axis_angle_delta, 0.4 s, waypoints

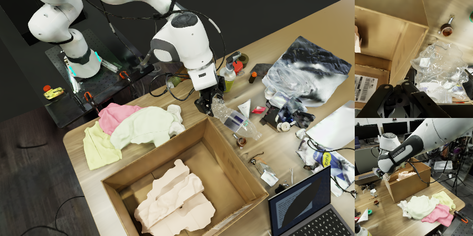R 704 243 348, 42 12 -90, -22 98 3, 59. Camera 931 -125 1059, -35 29 -89, 63 78 0

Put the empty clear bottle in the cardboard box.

position: 5.4 -9.2 -1.4; rotation: -0.08 0.07 -0.99 17.0; gripper: 1.8
